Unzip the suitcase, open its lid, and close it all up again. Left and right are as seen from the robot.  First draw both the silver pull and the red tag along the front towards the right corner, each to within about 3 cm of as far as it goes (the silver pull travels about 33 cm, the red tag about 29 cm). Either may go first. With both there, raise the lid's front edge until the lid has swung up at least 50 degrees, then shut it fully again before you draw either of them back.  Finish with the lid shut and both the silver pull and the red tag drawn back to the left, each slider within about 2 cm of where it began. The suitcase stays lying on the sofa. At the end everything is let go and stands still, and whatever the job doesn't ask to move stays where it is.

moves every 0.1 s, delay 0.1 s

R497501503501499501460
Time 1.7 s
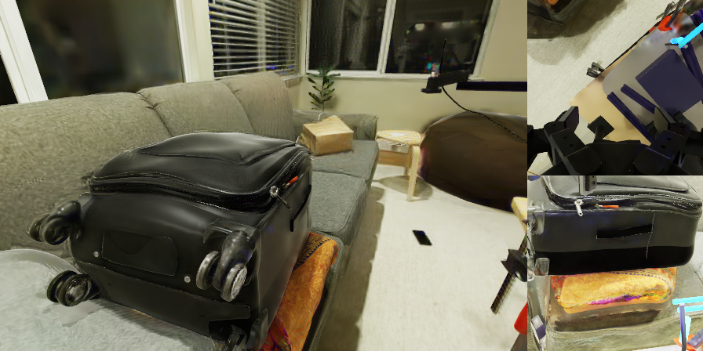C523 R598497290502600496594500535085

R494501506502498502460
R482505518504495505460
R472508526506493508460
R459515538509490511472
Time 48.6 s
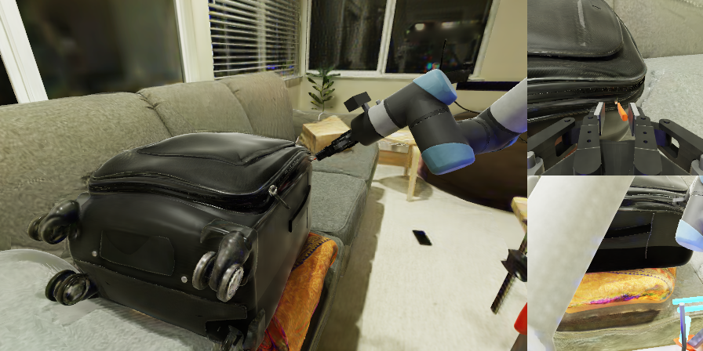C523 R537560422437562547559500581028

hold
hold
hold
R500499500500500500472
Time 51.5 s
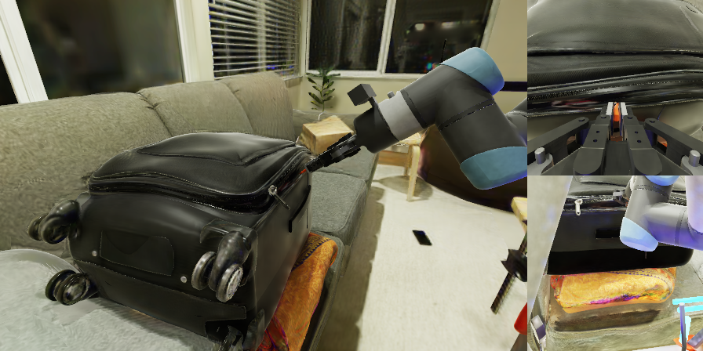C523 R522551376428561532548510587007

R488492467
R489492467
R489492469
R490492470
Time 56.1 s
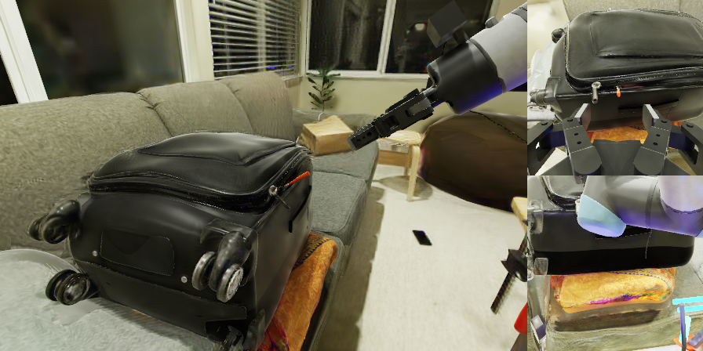C523 R534528348427561532547510588060

hold
hold
hold
hold
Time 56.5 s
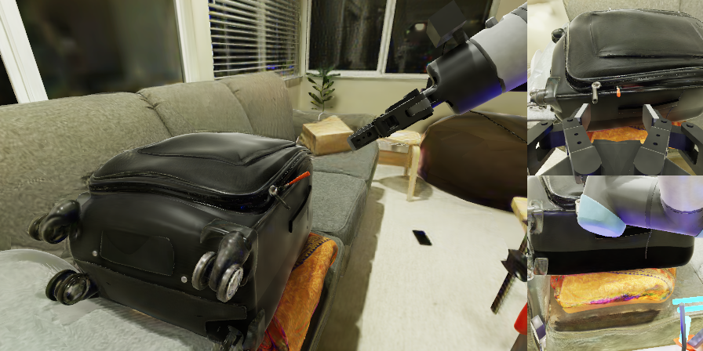C523 R534528348427561532547510588060

hold
hold
hold
hold
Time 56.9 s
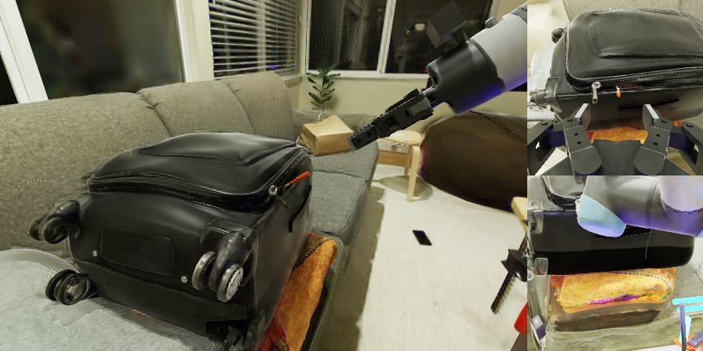C523 R534528348427561532547510588060

done
